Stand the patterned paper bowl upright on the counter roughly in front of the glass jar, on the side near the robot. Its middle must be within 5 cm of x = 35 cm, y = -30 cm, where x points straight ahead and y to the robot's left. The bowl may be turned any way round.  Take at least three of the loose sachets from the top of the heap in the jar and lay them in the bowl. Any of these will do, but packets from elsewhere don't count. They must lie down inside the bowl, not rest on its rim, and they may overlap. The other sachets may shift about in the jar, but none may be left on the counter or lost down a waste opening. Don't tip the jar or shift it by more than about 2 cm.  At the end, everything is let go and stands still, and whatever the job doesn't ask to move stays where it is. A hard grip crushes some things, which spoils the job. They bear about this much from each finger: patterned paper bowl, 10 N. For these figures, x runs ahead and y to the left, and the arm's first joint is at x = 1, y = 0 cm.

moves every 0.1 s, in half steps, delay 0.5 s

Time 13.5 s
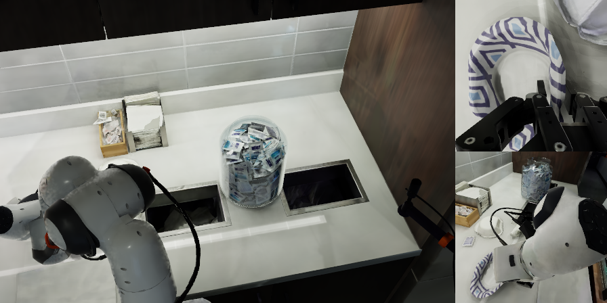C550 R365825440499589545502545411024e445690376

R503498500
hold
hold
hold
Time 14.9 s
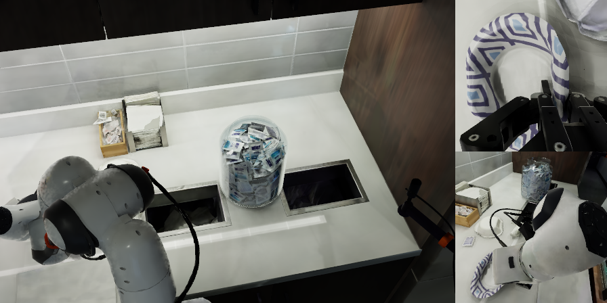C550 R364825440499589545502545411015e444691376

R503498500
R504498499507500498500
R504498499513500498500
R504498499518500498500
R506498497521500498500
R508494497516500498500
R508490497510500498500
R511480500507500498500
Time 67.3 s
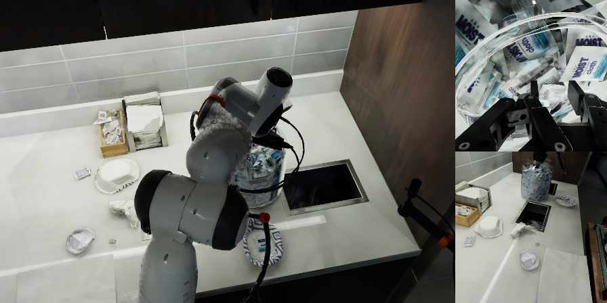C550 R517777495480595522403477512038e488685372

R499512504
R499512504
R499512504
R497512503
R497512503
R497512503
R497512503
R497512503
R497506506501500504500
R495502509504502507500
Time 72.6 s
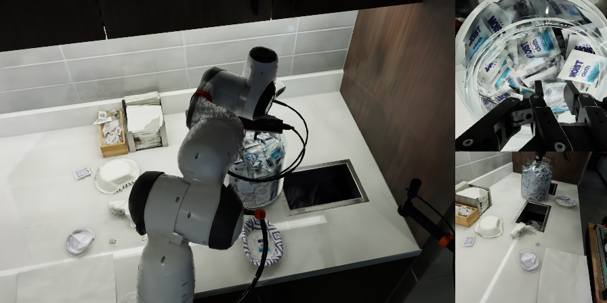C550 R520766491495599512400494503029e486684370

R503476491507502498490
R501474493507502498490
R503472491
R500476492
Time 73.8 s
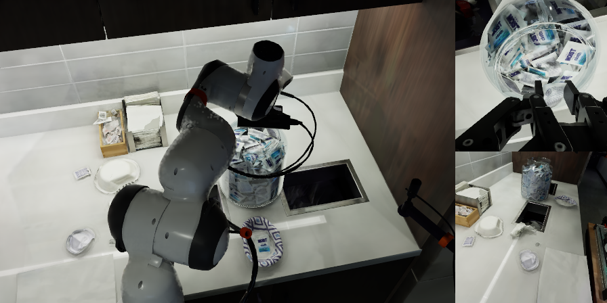C550 R522749486497597524400496501029e480678359

R503502506
R503502506
R501500504
R501500504
R501498504
R501496504
R500496503
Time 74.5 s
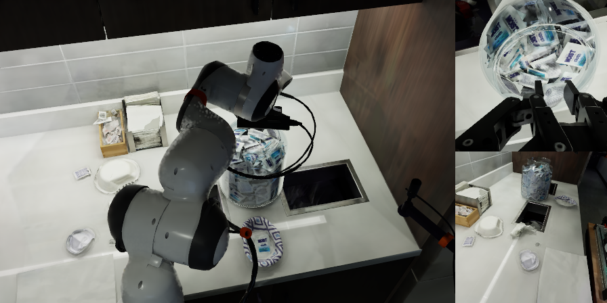C550 R522750486497597524400496501029e480678359

R504498473
R507502443497498500490
R511504414
R505504416
R501502401
R498502390496498499490
R499506377
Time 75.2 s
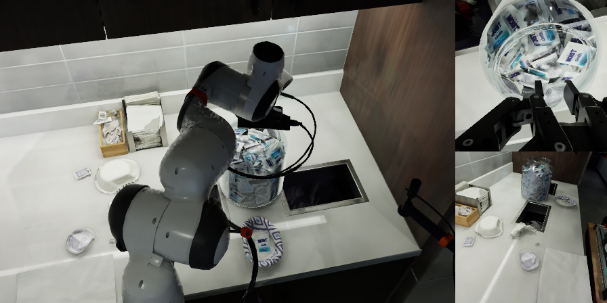C550 R523750486496597524400496501029e480678359

R497506397
R495512393496498499490
R495518390
R498524381496496499490
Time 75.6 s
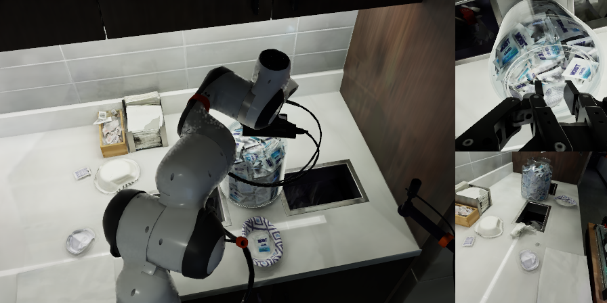C550 R526751477496597523400496501029e477677353

R497518402
R497530405497496500490
R494542408496496499490
R497558402496496499490
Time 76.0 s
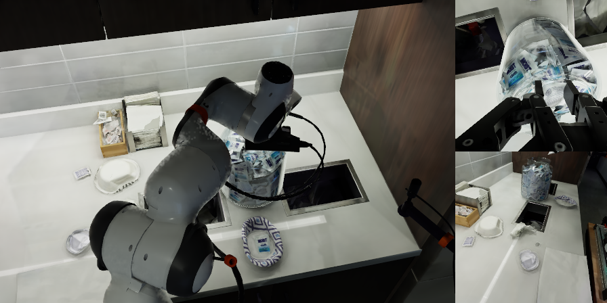C550 R527751467497597522400497500029e473676346

R497546422
R499556429497496497490
R497564436497496494490
R499580435497494494490
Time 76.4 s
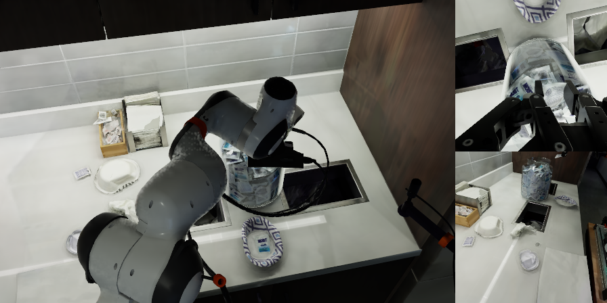C550 R528755455497598520400497499029e470675339

R500564445497496494490
R502566446497496494490
R503570445496496493490
R503580442496494493490
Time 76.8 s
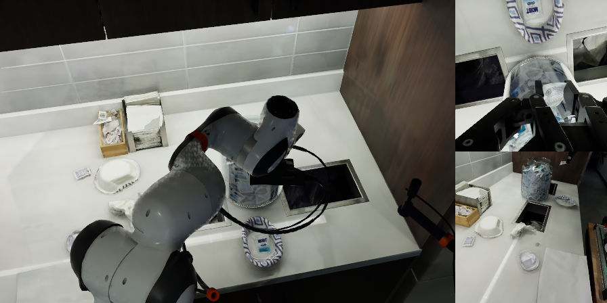C550 R529763445496598518400496497029e468675335

R503564450496496493490
R506568450494494494490
R509572450494494494490
R510586446493494493490
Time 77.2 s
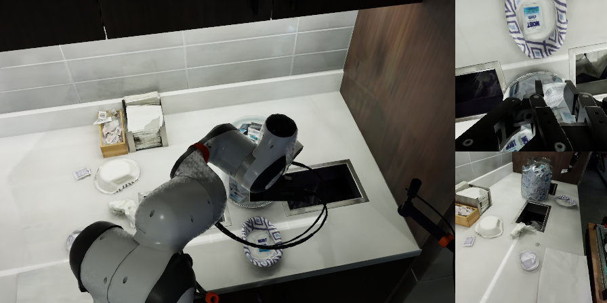C550 R529773441495599516400496495029e468675335

R509570456493494493490
R508574457493494493490
R508578460493494493490
R509582459493492493490
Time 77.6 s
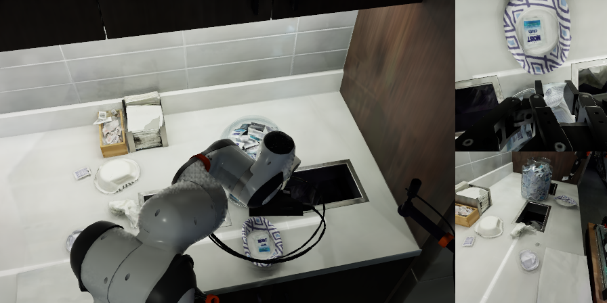C550 R528783436496599515400497494029e468675335

R508590460494494494490
R506588467494494494490
R507580473496496496490
R504554479496496496490
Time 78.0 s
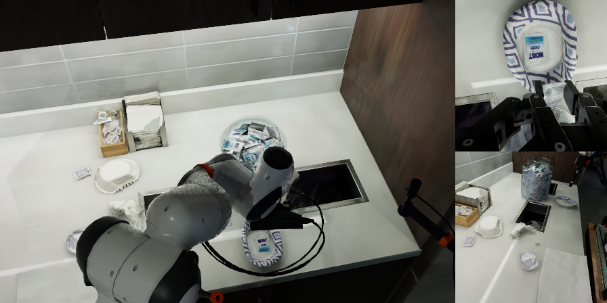C550 R529793432496599513400497492029e470675337

R503544486497496497490
R501536487499496496490
R500534489
R497534489
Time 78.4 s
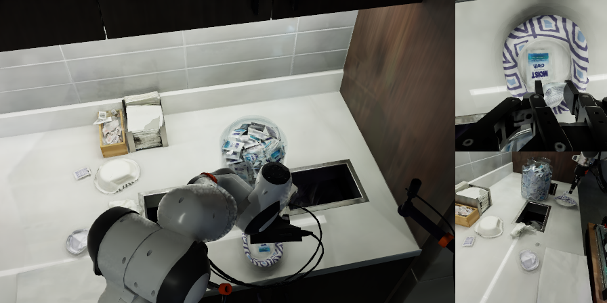C550 R530807428498599510400499490029e474675343

R497530489
R496526490
R496524490
R494524489
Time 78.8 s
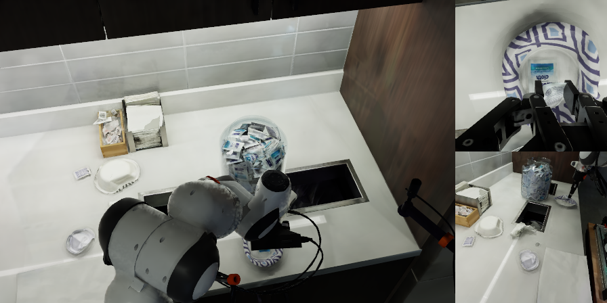C550 R530812427498600510400499490029e477676347

R494522489
R493516490
R493510490
R494504492
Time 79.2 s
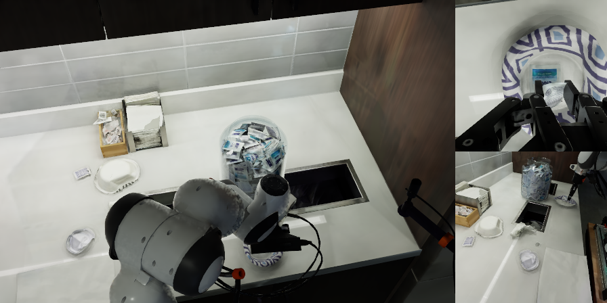C550 R531816427499600509401500490029e479676350

R494502492
R494502492
R493500493
R493500493
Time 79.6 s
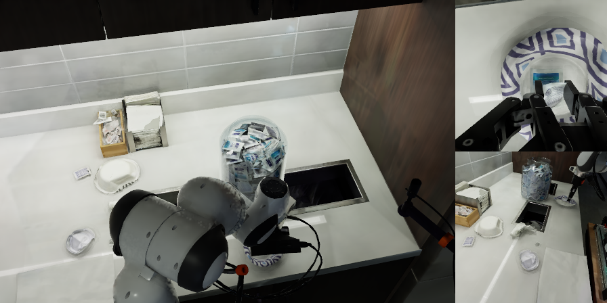C550 R531819427499600509401500490029e480677352

R496498496
R497496497
R499494499
R499494499
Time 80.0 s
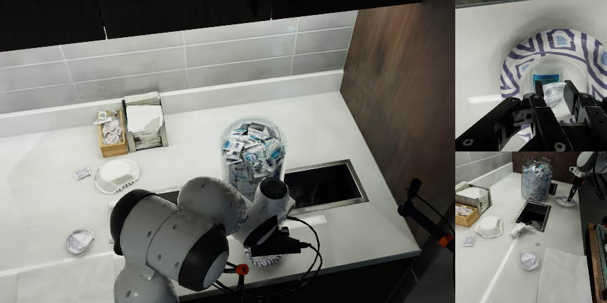C550 R531820427499600509401500489029e480677352

R499494499
R499496499
hold
hold
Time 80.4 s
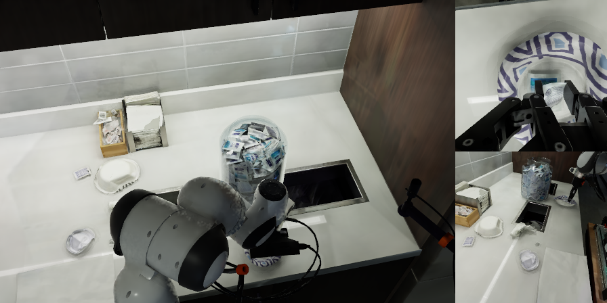C550 R530820426499600509401500489029e480677352

hold
R500500500499498501514
R500500500499498501512
R500500500499498501512
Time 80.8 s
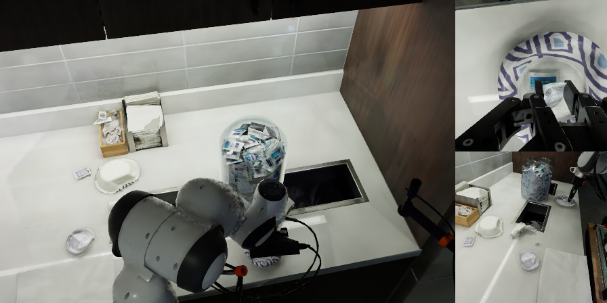C550 R530820426500600509401501489029e480677351

R500500500499500501507
hold
hold
hold
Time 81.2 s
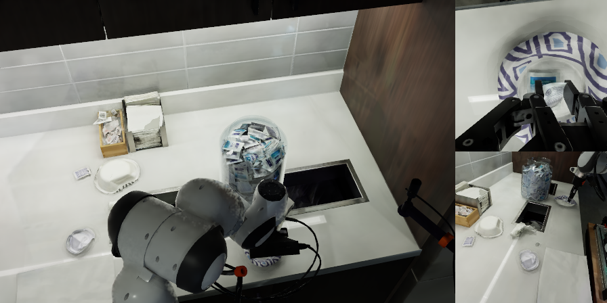C550 R530819426500600509401501488032e480677351

hold
hold
hold
hold
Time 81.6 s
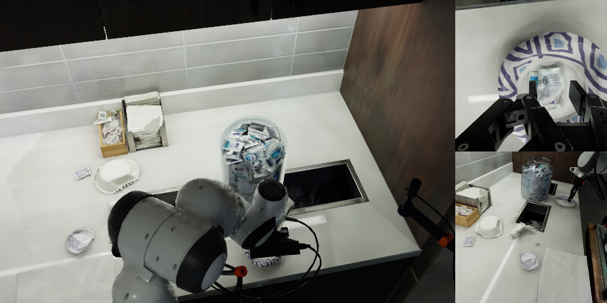C550 R530820426499600509401501488041e480677351

hold
hold
hold
hold
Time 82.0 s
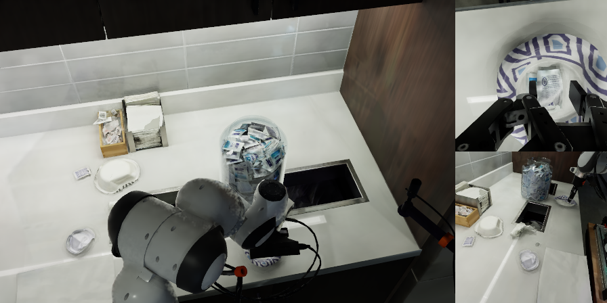C550 R530820425499600509401500488041e480677351

hold
R499464501
R500424503
R499396510501490501500
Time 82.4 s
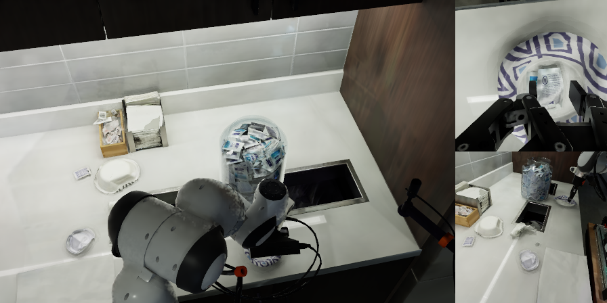C550 R530819426499600509401500488041e479677351

R499380516506478500500
R498382523507464501500
R496390527509454503500
R495398534509450503500
R495404540510448504500
R495408543509446505460
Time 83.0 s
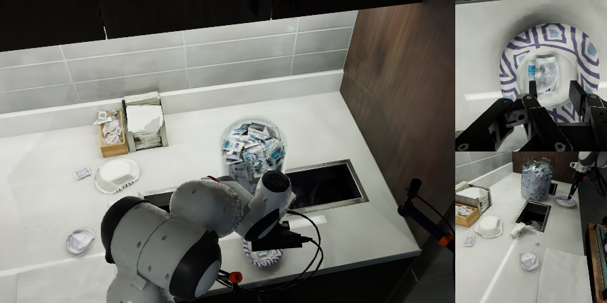C550 R530811428496600509401498486041e477676346

R497410544510446507460
R497414547510446507461
R500418550510446507471
R500424555509448505479
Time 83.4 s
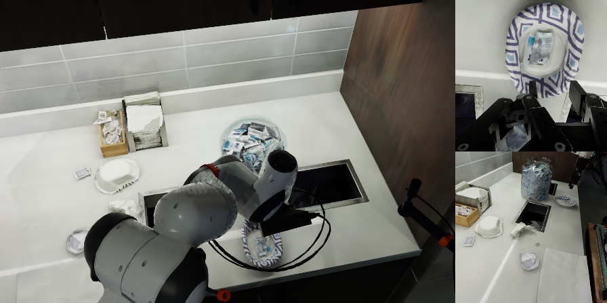C550 R529792433492599513408497462041e473675338

R501430562509448505489
R503430586507452504500
R504430609506458506500
R505442616504466504500
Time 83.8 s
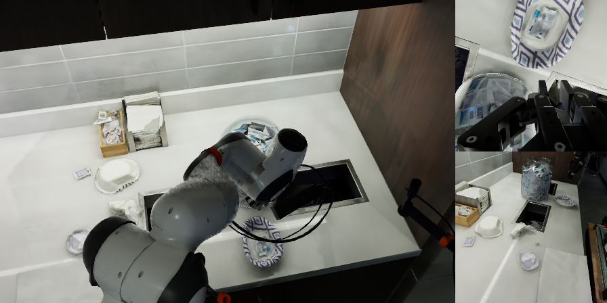C550 R527779438485598514420496440016e473675337

R508458616503472503500
R511472610500474503500
R513490582499482501500
R513496585499484501500
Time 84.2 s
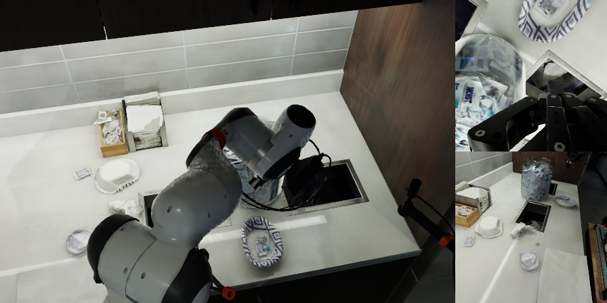C550 R524764448477596516440499420000e475675340

R510500590500484500500
R508500599501482501500
R505518605500486500500
R505536607497492500500
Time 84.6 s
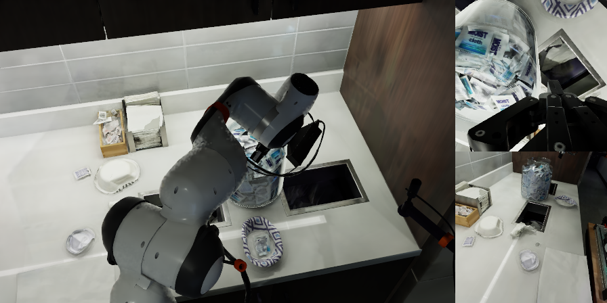C550 R523756461474595515451500413000e479676349

R508548596
R506562583496494499500
R506566566497492497500
R505566555497492497500
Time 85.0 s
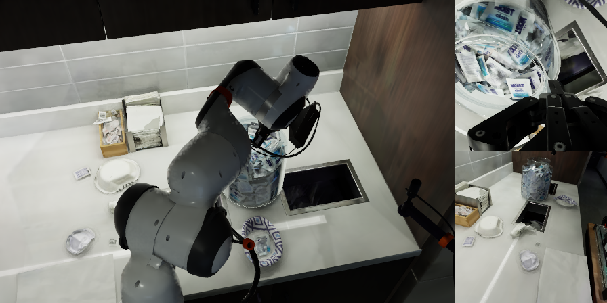C550 R522753472472595514458501409000e482679359

R508550541500494497500
R511546532501492496500
R512544525501490496500
R512544522501490496500
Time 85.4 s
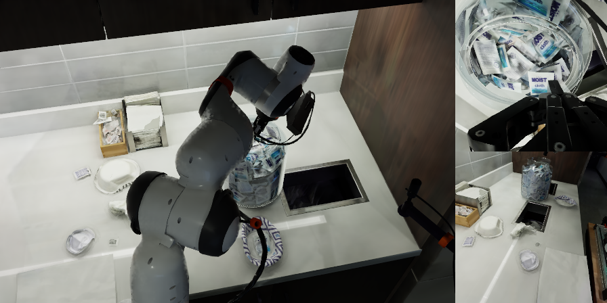C550 R521758484471595512463500407000e485683370

R510544521501492493500
R512542520501494493500
R512540520501494493500
R513540518501494493500
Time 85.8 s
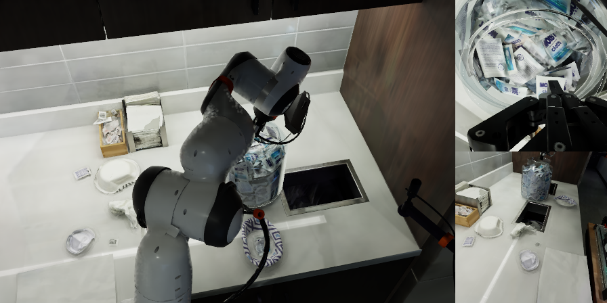C550 R519764488470595509468499405000e486686375

R516542518501494493500
R517538517503496491500
R519532518503498491500
R519528515503500491500
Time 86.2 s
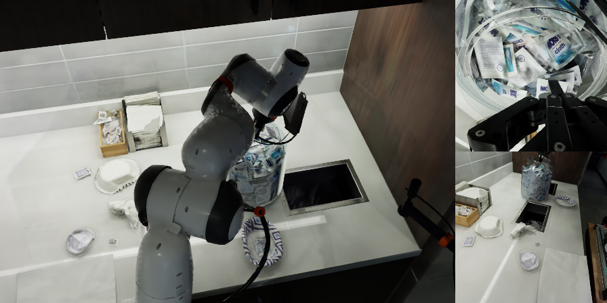C550 R519767488470595507472498404000e487687377

R517524514500500492500
R519524512500500492500
R519524512500500492500
R516522512501500493500
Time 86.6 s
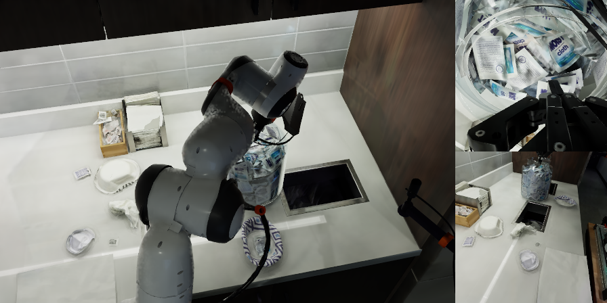C550 R518769489470595506475498403000e487688378

R511516508
R509508503
R506500500
R504496499
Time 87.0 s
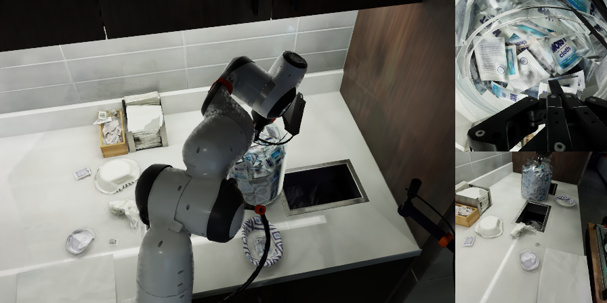C550 R518770489471595506476499403000e487688378

R501494499
R499496499
R497496497
R497498497
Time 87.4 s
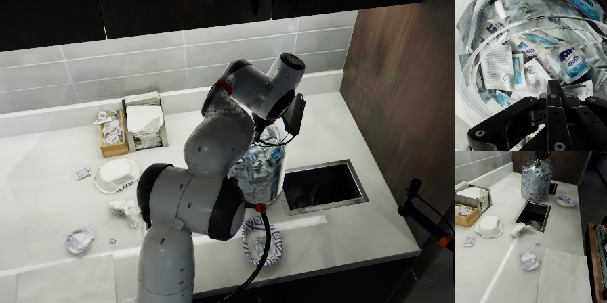C550 R520773491473596507476500403000e487689380

R497498497
R497498497
R499498496
R499498496
